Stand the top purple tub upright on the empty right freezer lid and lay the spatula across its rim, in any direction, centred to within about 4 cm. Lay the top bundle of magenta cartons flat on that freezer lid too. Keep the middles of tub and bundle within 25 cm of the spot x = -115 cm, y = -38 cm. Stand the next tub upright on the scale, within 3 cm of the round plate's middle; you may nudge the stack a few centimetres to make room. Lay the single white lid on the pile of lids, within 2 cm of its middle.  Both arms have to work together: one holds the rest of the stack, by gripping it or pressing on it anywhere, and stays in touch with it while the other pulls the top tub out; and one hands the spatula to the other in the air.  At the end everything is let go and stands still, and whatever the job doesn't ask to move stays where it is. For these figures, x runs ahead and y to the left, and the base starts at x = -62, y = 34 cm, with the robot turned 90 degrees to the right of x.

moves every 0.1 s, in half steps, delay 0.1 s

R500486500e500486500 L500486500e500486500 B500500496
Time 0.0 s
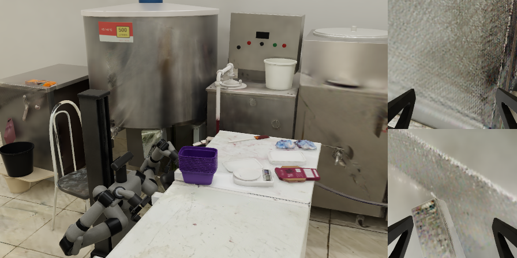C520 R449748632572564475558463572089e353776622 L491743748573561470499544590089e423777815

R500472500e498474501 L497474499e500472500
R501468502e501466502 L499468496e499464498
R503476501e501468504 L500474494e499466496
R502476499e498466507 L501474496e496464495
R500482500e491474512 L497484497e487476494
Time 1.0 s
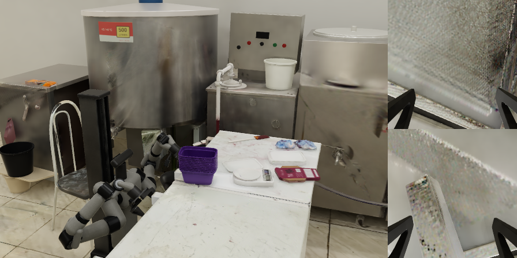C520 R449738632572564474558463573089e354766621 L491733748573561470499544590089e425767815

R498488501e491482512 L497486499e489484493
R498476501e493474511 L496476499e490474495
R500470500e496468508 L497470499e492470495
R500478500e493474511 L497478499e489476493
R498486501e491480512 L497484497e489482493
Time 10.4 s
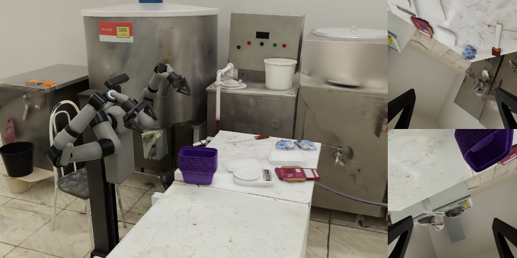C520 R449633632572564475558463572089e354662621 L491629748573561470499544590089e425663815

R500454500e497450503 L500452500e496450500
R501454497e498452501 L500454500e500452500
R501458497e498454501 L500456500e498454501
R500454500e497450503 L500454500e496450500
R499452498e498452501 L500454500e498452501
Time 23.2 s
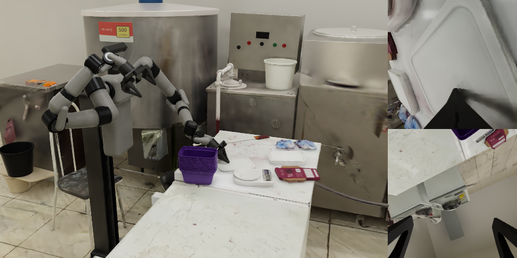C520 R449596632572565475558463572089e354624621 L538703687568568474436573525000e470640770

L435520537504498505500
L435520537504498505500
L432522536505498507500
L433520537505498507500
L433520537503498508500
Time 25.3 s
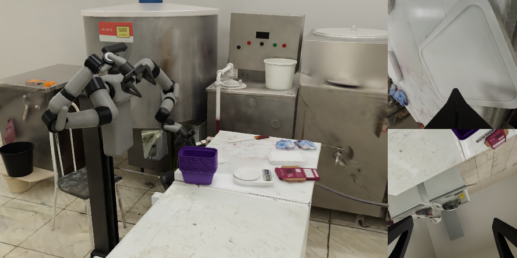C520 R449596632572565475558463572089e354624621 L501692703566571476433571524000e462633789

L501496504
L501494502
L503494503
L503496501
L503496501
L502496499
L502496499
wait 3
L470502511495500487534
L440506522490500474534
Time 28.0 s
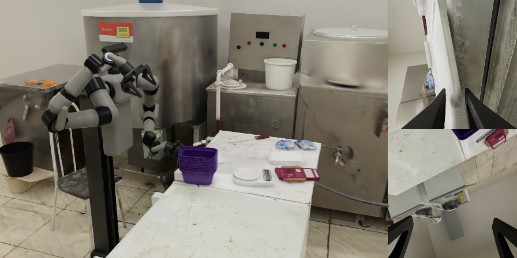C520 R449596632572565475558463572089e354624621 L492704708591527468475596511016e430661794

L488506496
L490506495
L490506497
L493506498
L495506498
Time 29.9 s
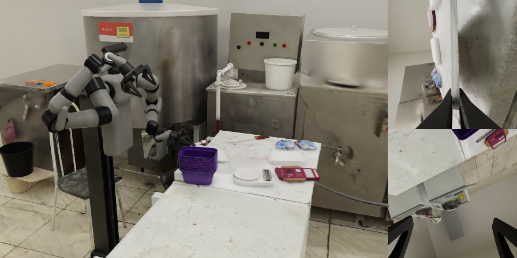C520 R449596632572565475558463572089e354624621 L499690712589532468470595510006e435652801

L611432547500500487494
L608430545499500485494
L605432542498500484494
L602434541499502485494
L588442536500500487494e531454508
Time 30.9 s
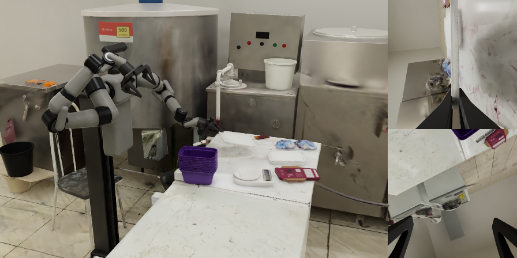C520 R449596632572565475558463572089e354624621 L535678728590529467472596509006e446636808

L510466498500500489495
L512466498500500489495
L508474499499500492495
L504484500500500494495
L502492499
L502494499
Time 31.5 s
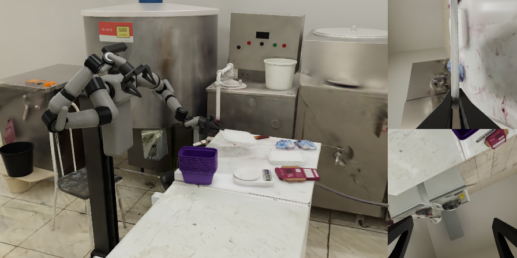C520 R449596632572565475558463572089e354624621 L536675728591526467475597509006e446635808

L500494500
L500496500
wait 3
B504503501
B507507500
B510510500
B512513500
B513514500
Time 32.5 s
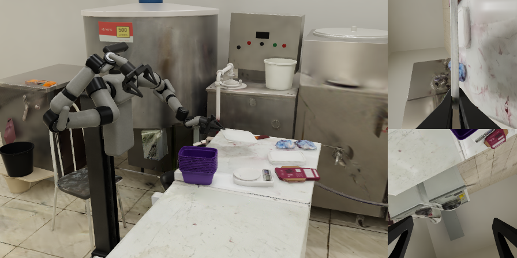C520 R451596632572565475558463572089e355624622 L537675729591526467476597509006e448635809

B513514500
B513514500
B513514500
B513514500
B513515500
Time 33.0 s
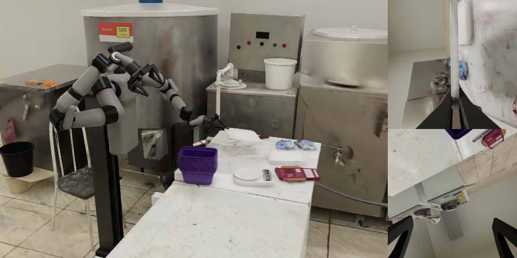C520 R456596635572565475558463572089e361624625 L543675732591525467476597509006e453635811

B513515500
B513515500
B513514500
B513514500
B513514500
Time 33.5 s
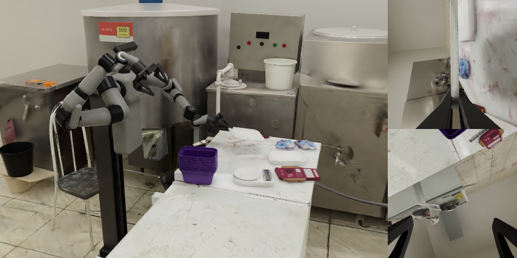C520 R461596638572565475558463572089e366624628 L548675735591525467476597509006e459635814

B513514500
B513514500
B513514500
B513514500
B513514500
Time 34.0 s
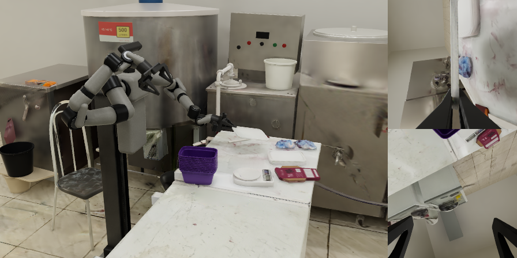C520 R466596640572565475558463572089e371624630 L553675737591525467476597509006e463635816

B513514500
B513514500
B513515500
B513515500
B513515500
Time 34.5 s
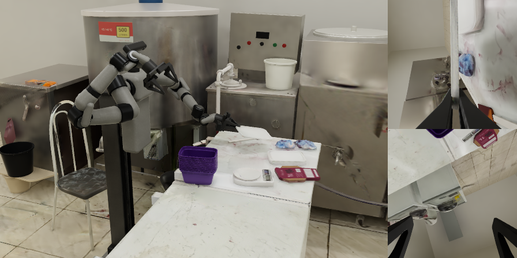C520 R472596643572565475558463572089e377624633 L559675740591525467476597509006e469635819

B513514500
B513514500
B513514500
B513514500
B513514500
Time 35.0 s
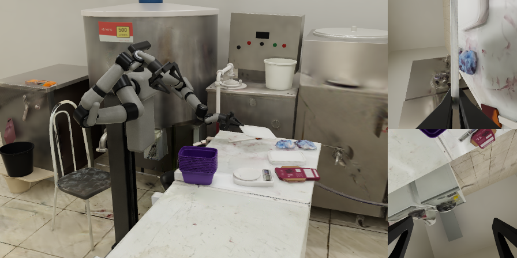C520 R477596646572565475558463572089e382624635 L564675743591525467476597509006e474635822

B513514500
B513514500
B513514500
B513514500
B513514500
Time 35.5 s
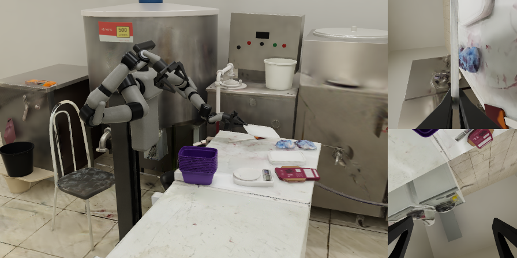C520 R483596649572565475558463572089e387624638 L570675746591525467476597509006e480635825

B513514500
B513515500
B513515500
B513515500
B513514500
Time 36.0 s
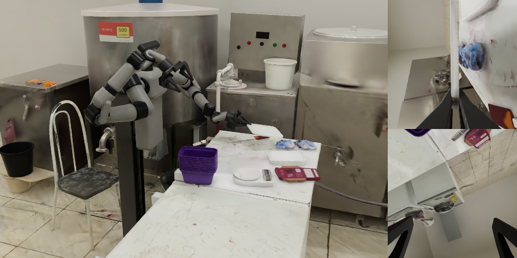C520 R488596652572565475558463572089e393624641 L575675748591525467476597509006e485635828

B513514500
B509510500
B506507500
hold
hold
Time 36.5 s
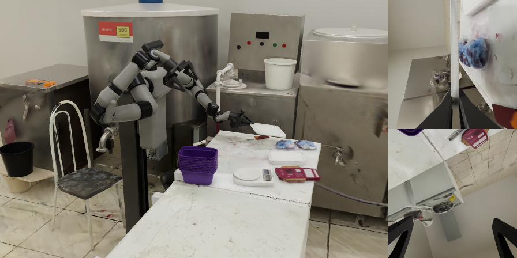C520 R492596654572565475558463572089e397624643 L579675751591525467476597509006e489635830

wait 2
R502498499e502498499
R505498496502500499500e502498499
R508498493506502498500e503498497
R513498489510504498500e507500495
R515494484511504496500e508498493
R518492480513506495500e508498493
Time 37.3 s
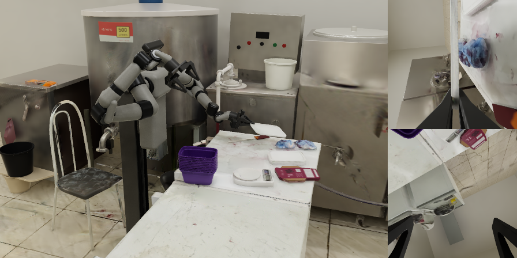C520 R494596652572566477559459570089e398624643 L579675751591525467476597509006e490635830

R521490477515508494500e510498492
R527490475517506494500e514498491
R528488473519506493500e515498488
R531488467521510492500e515498488
R533486467523510492500e517498487
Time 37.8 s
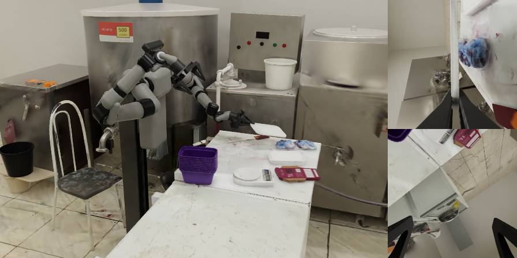C520 R501596647573567484561448560089e401624640 L579675751591525467476597509006e490635830

R536486465524510491500e519498487
R538486465526510490500e520496486
R541484466526510490500e520494486
R543486465526512490500e522494485
R546486462526512490500e524494485
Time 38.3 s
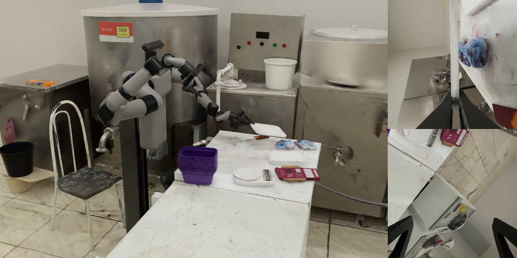C520 R511595638575566493562433540089e406623637 L579675751591525467476597509006e490635830

R546486464526512490500e527492486
R548488468526512490500e527490486
R548488469526512490500e527488486
R551492471527512492500e529486487
R554494472526514495500e531484486
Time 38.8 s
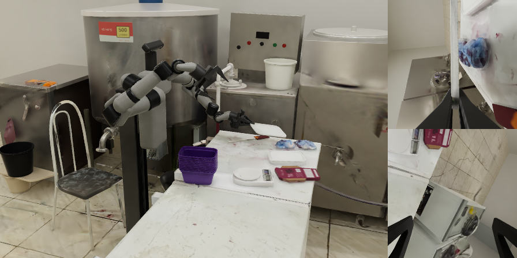C520 R524596630578562502561423515089e413621633 L579675751591525467476597509006e490635830

R553492476525514493500e532484488
R553492483523512494500e530482489
R553498487522512496500e531480491
R552502490520514497500e531478491
R550502497518514498500e530478493
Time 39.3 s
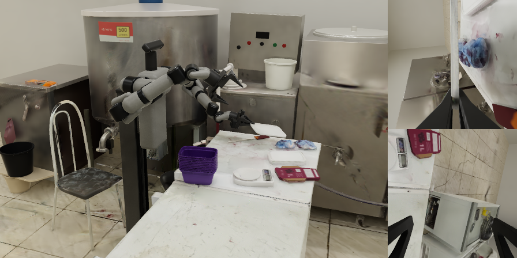C520 R538600626579561507561421491089e421617630 L579675751591525467476597509006e490635830

R550506503515512499500e530476495
R548508508513512500500e530474495
R544508509511512502500e529472498
R539512513510512503500e527470499
R536514517505512502500e526470501
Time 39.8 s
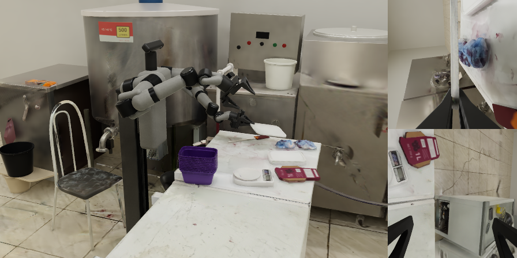C520 R550607628578562507562426473089e428611629 L579675751591525467476597509006e490635830

R531516521503512503500e524470502
R526518525502512506500e523470504
R522518524498512507500e521468505
R517518524496510506500e519468506
R512518521495510504500e515468507
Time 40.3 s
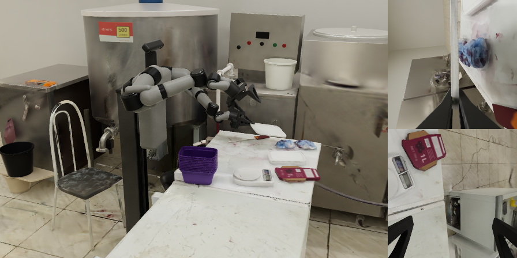C520 R556616634573568501564432465089e433604630 L579675751591525467476597509006e490635830

R507520519493510505500e514468508
R504520516491510505500e514470508
R500518513489510506500e512470510
R495516510487510505500e510470509
R493514509487508505500e508472510
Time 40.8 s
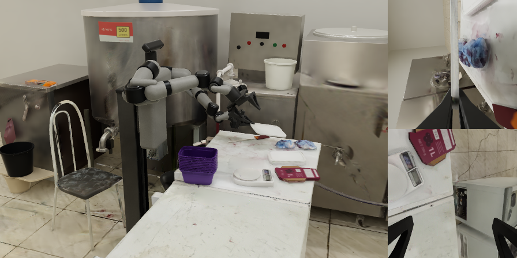C520 R556625639568573491566434463089e436597632 L579675751591525467476597509006e490635830

R493512509486508503500e508474510
R490510508488508502500e508476510
R489510504488506502500e505478509
R490508502488506502500e503480508
R490506502488504502500e505482507
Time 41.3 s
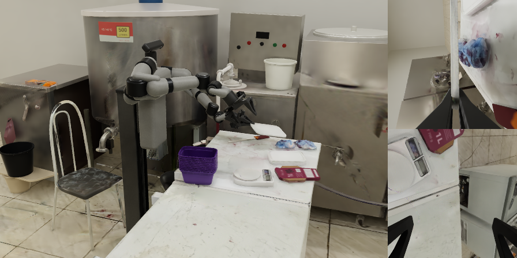C520 R553632640563575480567434466089e437592634 L579675751591525467476597509006e490635830

R491502499490504502500e503484508
R492500495490504502500e502486506
R495500498492504501500e502490506
R497498497494504500500e501492504
R499496496e501494502
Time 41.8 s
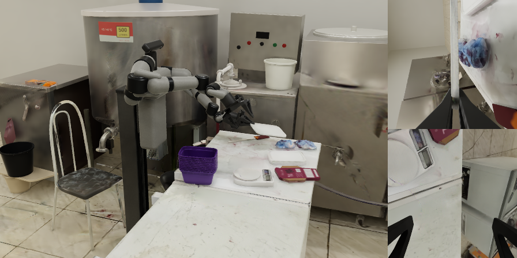C520 R550634641560575473568434468089e438589636 L579675751591525467476597509006e490635830

R500494496e498496501
R500496496
R500498496
R500498496
R500498496
R501496497
hold
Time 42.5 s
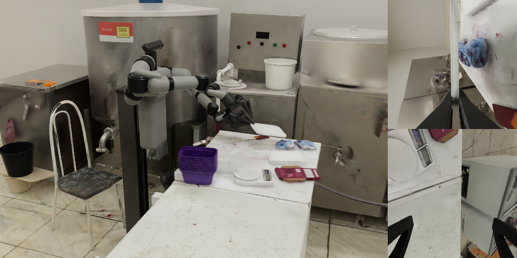C520 R550634640560575471568434469089e438588636 L579675751591525467476597509006e490635830

hold
hold
hold
R519524510499498498460
R540548522499496498460
R560582542503492501460
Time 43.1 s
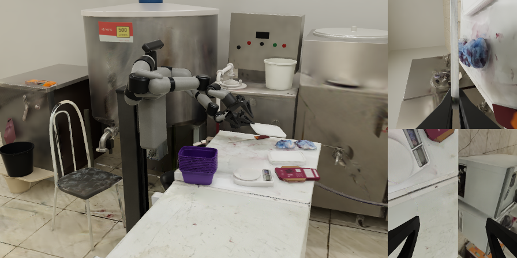C520 R553635641562573470566432470064e441591636 L579675751591525467476597509006e490635830

R572596550503490501460
R578598555502490499463
R576598557502488499479
R578596561501488497500
R577596559501488497500
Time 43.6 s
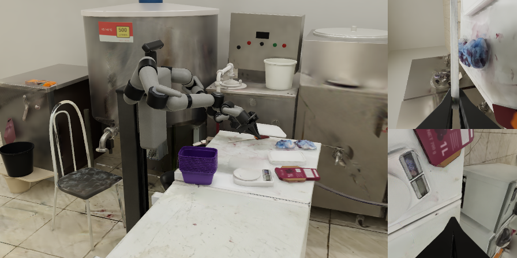C520 R571657649564572473567431475000e459607641 L579675750591525467476597509006e490635830

R578596561504488499500
R577596559504488499500
R574588556504490499500
R569580555504490499500
R557564549504492499500
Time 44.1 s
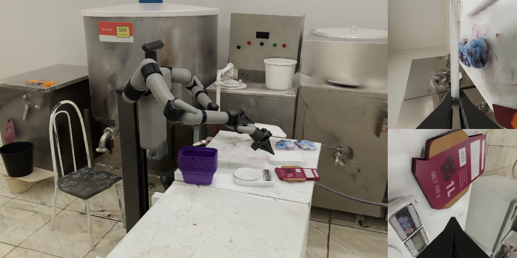C520 R590681660567571477568429480000e475623653 L579675750591525467476597509006e490635830

R543550542504492499500
R524524525
R509506512
R501500504
hold
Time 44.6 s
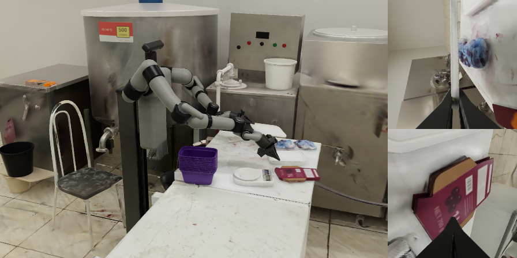C520 R597690666568571481569429482000e482629662 L579675750591525467476597509006e490635830

R501496502
R501496502
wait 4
R501520502
R501544504
R499558503
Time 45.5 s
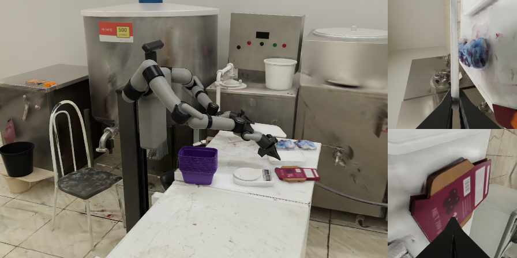C520 R598691665569570481568428482000e482630663 L579675750591525467476597509006e490635830

R499556513
R502536512
R502524506
R501518504
R501520504
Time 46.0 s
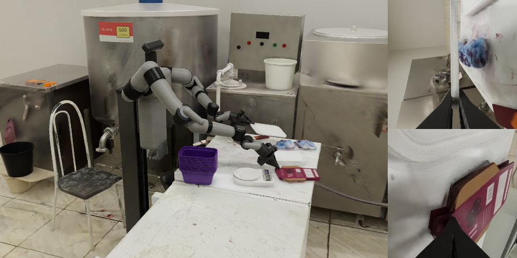C520 R598701666569570481568429482000e484634668 L579675750591525467476597509006e490635830

R498518505
R493516505
R481516507
R469516509
R462516512
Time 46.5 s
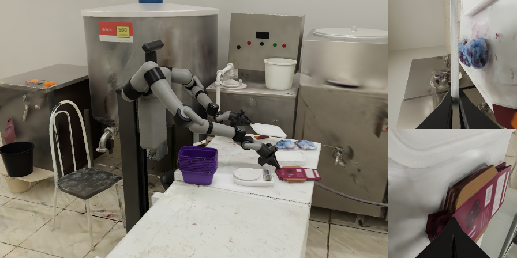C520 R598701667570569482567428483000e483635668 L579675750591525467476597509006e490635830

R462516501
R461516497
R461516499
R471516498
R483516495
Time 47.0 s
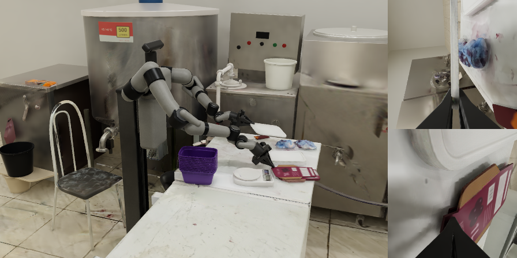C520 R592701670570569482567427483000e479636663 L579675750591525467476597509006e490635830

R489514498
R488516496
R488486496
R488454496
R489432498495512491540
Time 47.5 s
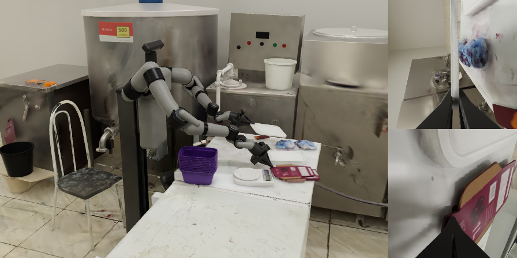C520 R590700670569570482568429482000e478635661 L579675750591525467476597509006e490635830

R493416498490522478540
R485438512492522477540
R480458514492522479540
R486480507496514489540
R497496510499502496533
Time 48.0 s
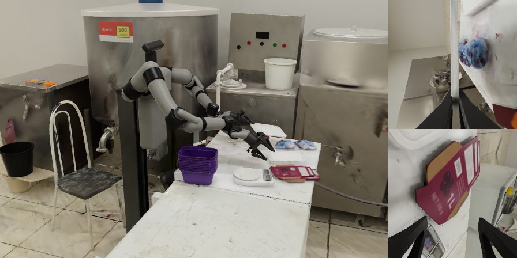C520 R586686669574558465553418476065e476634659 L579675750591525467476597509006e490635830

R505492509499498498516
R505490507499500498506
R505492507
R504492505
R503494501
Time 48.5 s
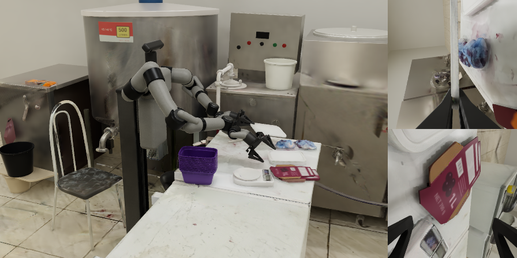C520 R585686670574557465552418476089e476635659 L579675750591525467476597509006e490635830

R502496499
hold
R500496500
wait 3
R506508498494500489500
R513520500491500480500
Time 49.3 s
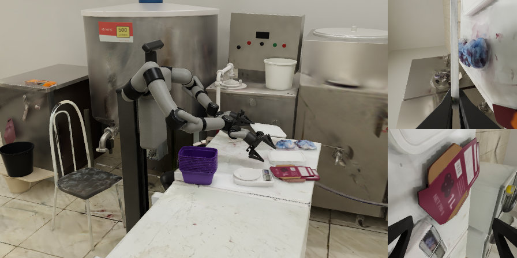C520 R586684670575555464550416477089e476636660 L579675750591525467476597509006e490635830

R511540507493498481500
R509542507494498483500
R507530506496500489500
R503528508
R508518505
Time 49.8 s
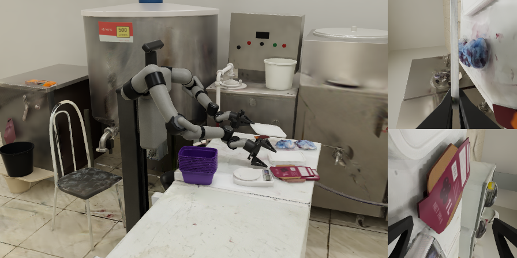C520 R588691670582541460538409484089e476644665 L579675750591525467476597509006e490635830

R515512499
R516508496
R516508498
R516506498
R515502499
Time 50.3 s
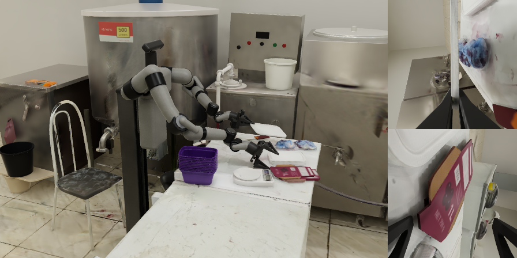C520 R592694669582540460537409484089e478645668 L579675750591525467476597509006e490635830

R513500500
R512502498
R512502498
R512500498e503504508
R508500499e500506504
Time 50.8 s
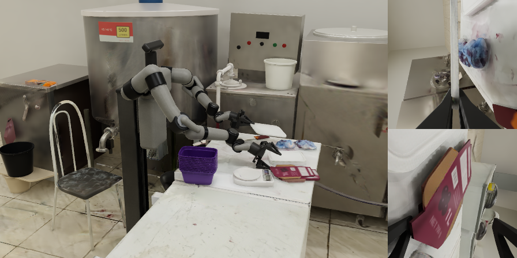C520 R595693668582540460537408484089e479644670 L579675750591525467476597509006e490635830

R503504503
R498508507504498500460
R500506506502498499460
R499504503502498499460
R501500502502498499460
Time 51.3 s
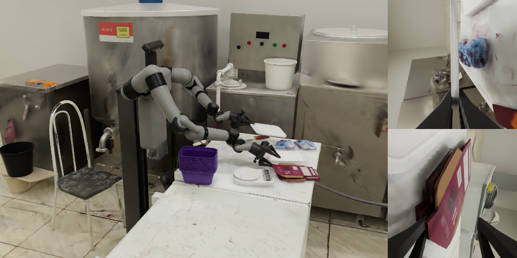C520 R595694667583540460537408484047e479645671 L579675750591525467476597509006e490635830

R500502500502500499470
R501502502503500501486
hold
hold
hold
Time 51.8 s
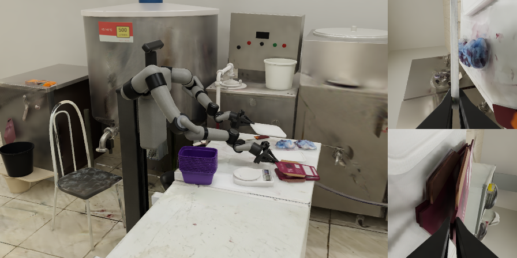C520 R595694667583540461537408484007e479645671 L579675750591525467476597509006e490635830

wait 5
R499488498495500493500
R501476497493500486500
R504456499493500488494
R502444499497500492494
R502420493500502500500
R499408492503502508500
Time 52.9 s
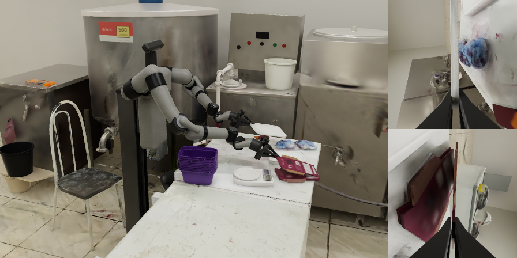C520 R596685669586534461531406486003e478644669 L579675750591525467476597509006e490635830

R501408491501502508500
R502414489500502506500
R499454492
R497484492
R495502493
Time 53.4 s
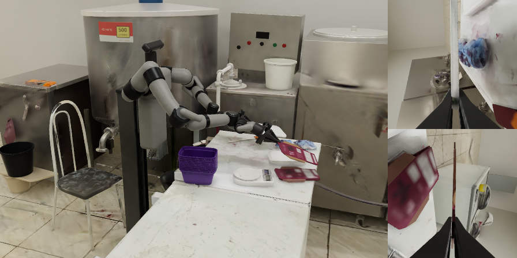C520 R597668669583540462536408484003e479634662 L579675750591525467476597509006e490635830

R495504493
R496500495
R496500495
hold
hold
